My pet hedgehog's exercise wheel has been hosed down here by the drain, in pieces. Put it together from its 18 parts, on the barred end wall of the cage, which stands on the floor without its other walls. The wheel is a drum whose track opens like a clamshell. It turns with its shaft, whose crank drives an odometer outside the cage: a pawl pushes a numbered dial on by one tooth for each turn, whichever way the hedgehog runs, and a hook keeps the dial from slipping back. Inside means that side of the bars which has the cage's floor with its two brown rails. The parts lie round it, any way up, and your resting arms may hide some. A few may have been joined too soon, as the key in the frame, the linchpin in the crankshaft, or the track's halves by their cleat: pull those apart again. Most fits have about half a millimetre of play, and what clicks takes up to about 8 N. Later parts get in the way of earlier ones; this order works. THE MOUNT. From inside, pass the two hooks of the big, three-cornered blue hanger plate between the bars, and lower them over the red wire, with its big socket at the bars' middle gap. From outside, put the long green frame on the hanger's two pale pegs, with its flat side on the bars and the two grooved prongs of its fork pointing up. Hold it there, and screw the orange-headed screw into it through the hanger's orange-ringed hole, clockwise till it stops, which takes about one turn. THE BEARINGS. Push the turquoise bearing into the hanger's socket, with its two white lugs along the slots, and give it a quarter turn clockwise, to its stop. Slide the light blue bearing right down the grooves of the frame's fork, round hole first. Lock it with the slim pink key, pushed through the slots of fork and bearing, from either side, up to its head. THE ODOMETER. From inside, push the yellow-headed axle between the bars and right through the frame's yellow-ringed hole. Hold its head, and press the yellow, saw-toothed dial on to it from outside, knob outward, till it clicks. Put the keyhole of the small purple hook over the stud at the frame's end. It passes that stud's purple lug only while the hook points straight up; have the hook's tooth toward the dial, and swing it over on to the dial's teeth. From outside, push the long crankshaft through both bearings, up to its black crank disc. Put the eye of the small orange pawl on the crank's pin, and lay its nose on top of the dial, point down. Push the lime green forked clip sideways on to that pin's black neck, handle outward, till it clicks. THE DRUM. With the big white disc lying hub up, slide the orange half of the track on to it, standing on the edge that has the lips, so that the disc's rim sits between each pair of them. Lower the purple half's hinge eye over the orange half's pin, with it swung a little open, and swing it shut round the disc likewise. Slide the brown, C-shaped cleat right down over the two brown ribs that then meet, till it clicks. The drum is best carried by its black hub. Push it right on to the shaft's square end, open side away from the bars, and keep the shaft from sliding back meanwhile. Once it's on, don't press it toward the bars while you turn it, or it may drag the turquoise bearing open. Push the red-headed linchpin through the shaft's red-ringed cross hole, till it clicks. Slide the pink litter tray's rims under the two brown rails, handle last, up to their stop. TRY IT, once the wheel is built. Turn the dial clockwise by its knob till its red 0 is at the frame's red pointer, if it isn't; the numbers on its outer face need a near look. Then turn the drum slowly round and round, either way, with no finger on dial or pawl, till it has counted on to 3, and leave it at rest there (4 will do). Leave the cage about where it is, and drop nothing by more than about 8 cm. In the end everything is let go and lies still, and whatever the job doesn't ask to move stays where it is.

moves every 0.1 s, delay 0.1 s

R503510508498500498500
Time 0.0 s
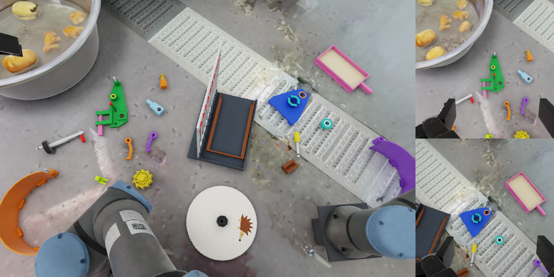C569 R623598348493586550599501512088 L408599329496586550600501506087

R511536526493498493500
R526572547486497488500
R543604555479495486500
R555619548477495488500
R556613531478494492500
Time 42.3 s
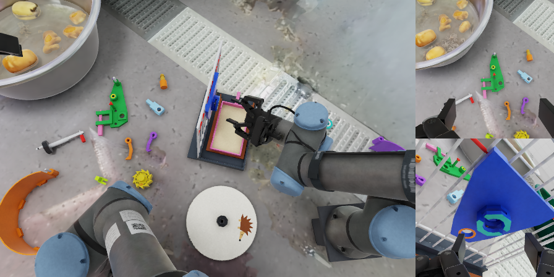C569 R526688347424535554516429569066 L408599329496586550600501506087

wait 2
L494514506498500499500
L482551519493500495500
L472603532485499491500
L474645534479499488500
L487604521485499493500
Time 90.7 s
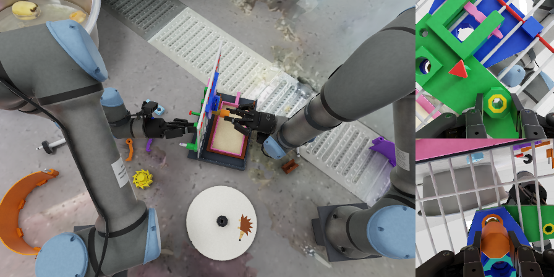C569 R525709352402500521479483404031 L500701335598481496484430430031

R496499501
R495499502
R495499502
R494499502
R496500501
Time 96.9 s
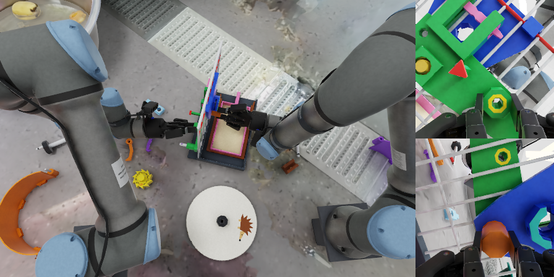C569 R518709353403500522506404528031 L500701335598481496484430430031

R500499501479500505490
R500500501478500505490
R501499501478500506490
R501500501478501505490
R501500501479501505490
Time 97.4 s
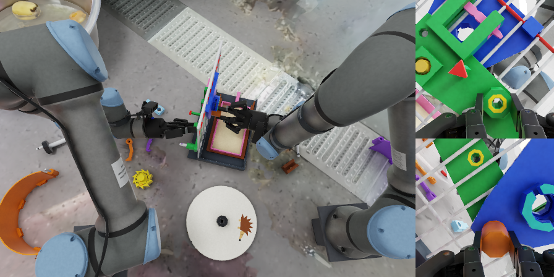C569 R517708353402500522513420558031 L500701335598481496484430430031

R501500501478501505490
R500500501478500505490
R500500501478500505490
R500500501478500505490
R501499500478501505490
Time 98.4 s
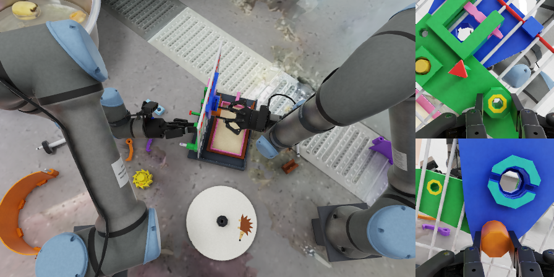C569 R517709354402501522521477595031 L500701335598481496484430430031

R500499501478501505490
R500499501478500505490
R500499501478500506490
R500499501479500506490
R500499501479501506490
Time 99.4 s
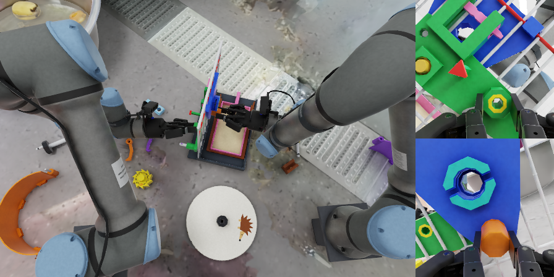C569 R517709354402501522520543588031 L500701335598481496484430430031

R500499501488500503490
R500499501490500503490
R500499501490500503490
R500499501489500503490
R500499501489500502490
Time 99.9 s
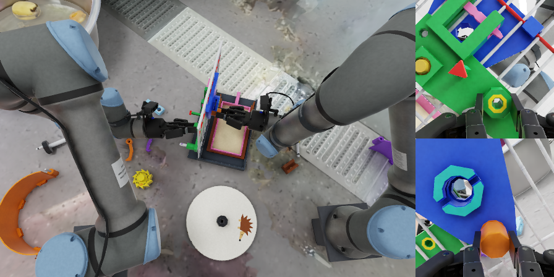C569 R517709354402501522518559579032 L500701334598481496484430430031

R500500501493500501490
R500499500497501501490
hold
hold
hold
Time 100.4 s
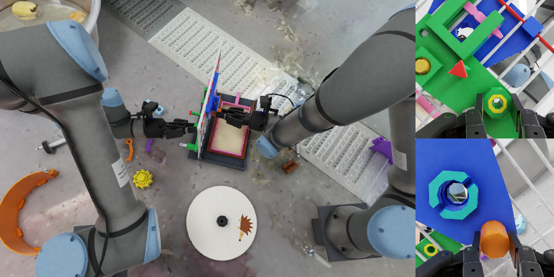C569 R517709354402501522517564575032 L500701334598481496483430430031

R500499501500500500515 L501500500500500500515
R500499501500500500515 L501500500500500500515
R500500501500500500515 L501500500500500500515
R500499501500500500512 L500501500500500500509
hold
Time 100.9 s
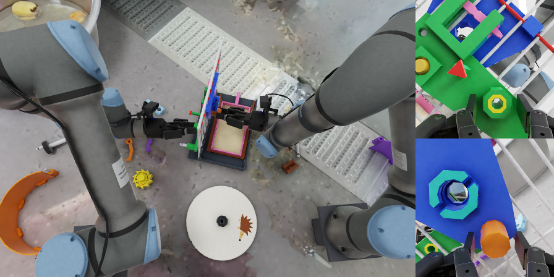C569 R517709354402501522517564575047 L500701334598481495483430431046

hold
hold
hold
R516500498
R544500491
R555500486
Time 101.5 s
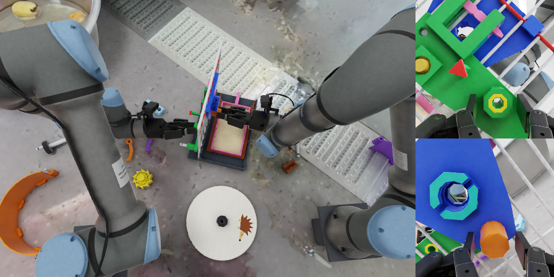C569 R522709353402501522517564575047 L500701334598481495483430430046

R537500489
R511500496
hold
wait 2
L495495502505500500500
L482484507519499500500
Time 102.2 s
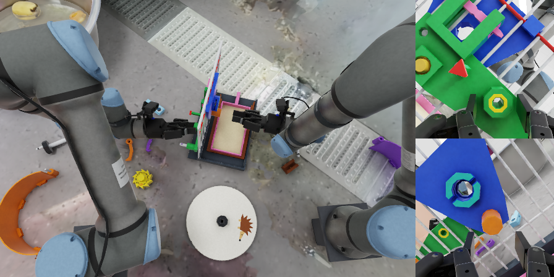C569 R532709351402501522517564575047 L500701334598481495483431430046

L465470511538498500500
L452462513551498501500
L447462510555499502500
L452468506548500503500
L466478503534501502500
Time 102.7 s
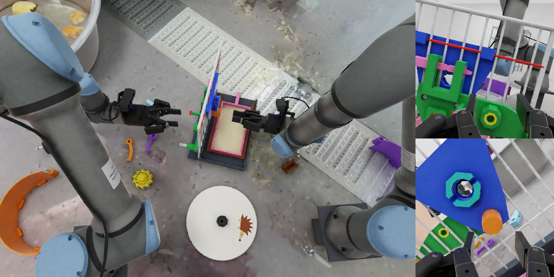C569 R532709351402501522517564575047 L481687339599490487486492401046

L484489501516501501500
L496497500504500500500
hold
hold
hold
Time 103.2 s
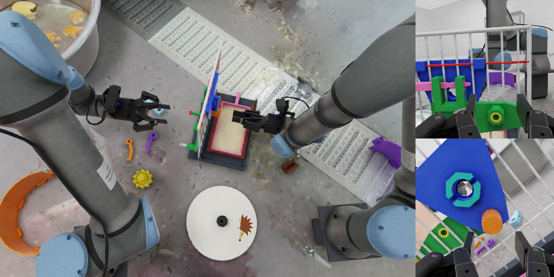C569 R532709351402501522517564575047 L477684339599493486486505401046

L501499501502500500500
L501500503504500500500
L503501507509500499500
L504501512513500499500
L506502515518500498500
L507503518521500498500
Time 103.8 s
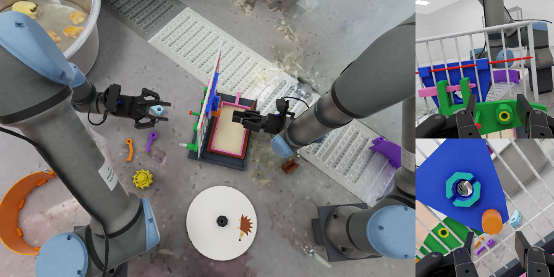C569 R532709351402501522517564575047 L478684343599494485486520403046

L510504520524501497500
L511503523527501497500
L513503524529501496500
L514503524531500496500
L516503525532501495500
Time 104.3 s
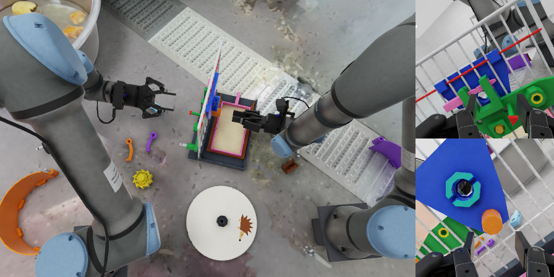C569 R532709351402501522517564575047 L482686353598497482487559420046

L517502525532501495500
L519502525532501495500
L519502523531501495500
L520502522530501494500
L519501521529502494500
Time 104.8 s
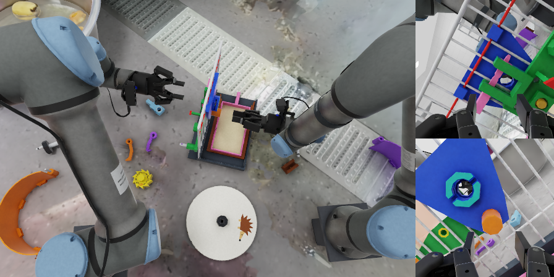C569 R532709351402501522517564575047 L490686364598499480492591459046

L519501519527501495500
L517501516524501496500
L515501513520501496500
L513501511516502496500
L510500508512501497500
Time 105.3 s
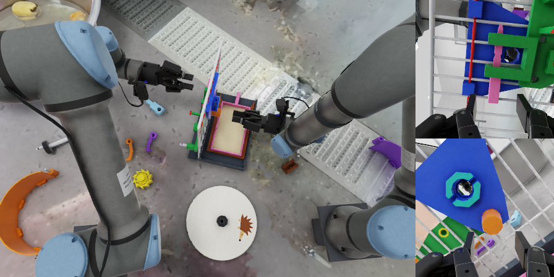C569 R532709351402501522517564575047 L497686371598500478498600494046

L507501505507501498500
L503501501503500500500
hold
hold
hold
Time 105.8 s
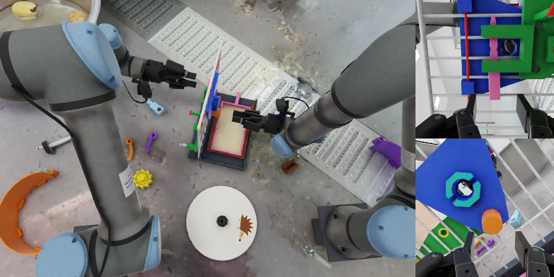C569 R532709351402501522517564575047 L499687373597501477499600500046

hold
L506500499500500500482
L512500497500500500482
L512500497500500500483
L512500496
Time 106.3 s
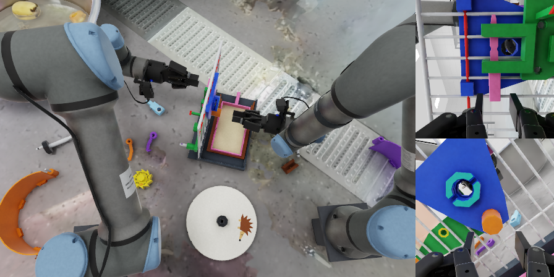C569 R532709351402501522517564575047 L501687372597501478499600500028

L512500496
L511500496
L509499497
L509499498
L512500497
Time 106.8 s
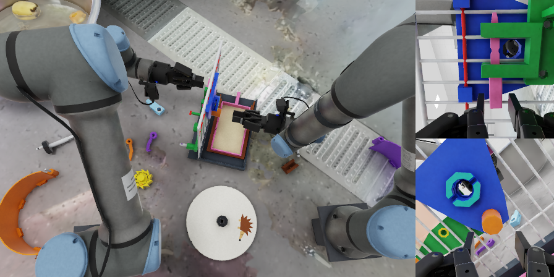C569 R532709351402501522517564575047 L506686371597501478499600500028

L512500497
L512500496
L512500496
L508500497
L504500499
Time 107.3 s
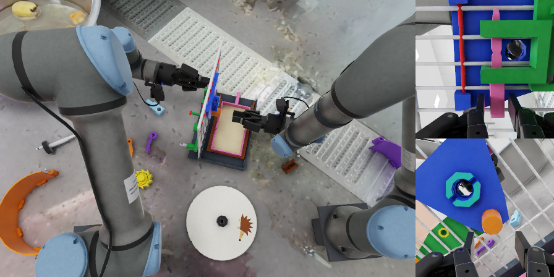C569 R532709351402501522517564575047 L510687370597501478499600500028

L501499500501499500472
L501500500501499500472
L501500499500500500473
L500500499500500500485
L500500499500500500485
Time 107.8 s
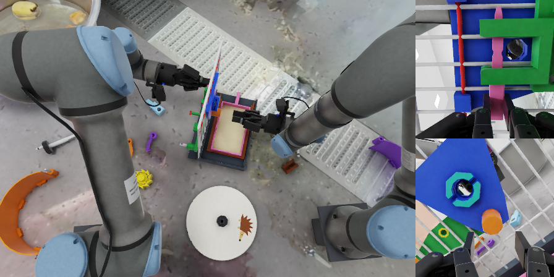C569 R532709351402501522517564575047 L511686370598501478499600501016

L500500499500500500485
hold
hold
hold
hold
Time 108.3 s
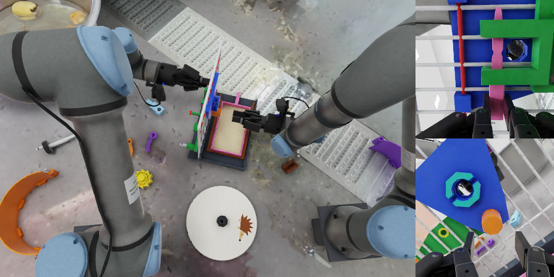C569 R532709351402501522517564575047 L511686370598501478499600501016

L501500505
L502500510
L504500514
L504500515
L504500515
L503500515
L503500515
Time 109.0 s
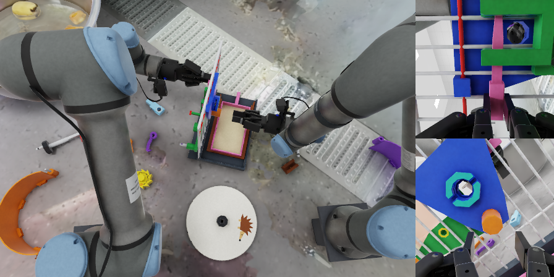C569 R532709351402501522517564575047 L512686376597501478499600501016

L503501514
L503501510
L503501509
L503500509
L502500510
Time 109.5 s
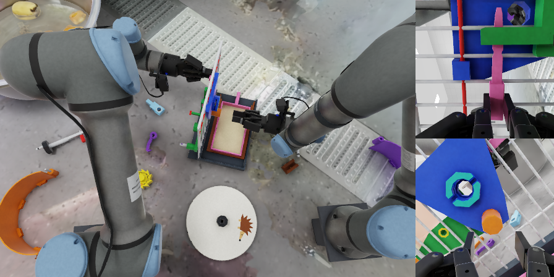C569 R532709351402501522517564575047 L513686380598501478499600501016

L502500508
L502501508
L502501508
L502501508
L502500507
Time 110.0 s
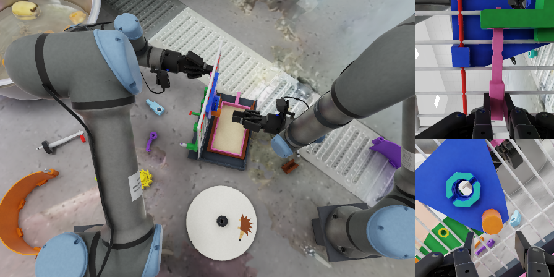C569 R532709351402501522517564575047 L514686384598501478499600501016

L502501506
L501501505
L501501505
L501500505
L502500505
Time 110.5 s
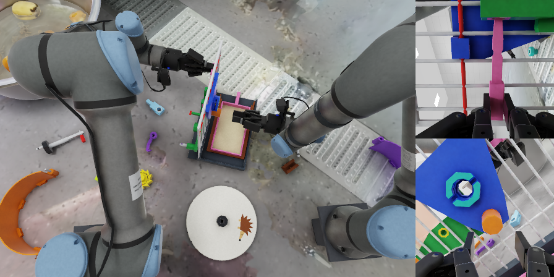C569 R532709351402501522517564575047 L514686386598501478499600501016

L501501504
L501501504
L501501503
L501500504
L501501503
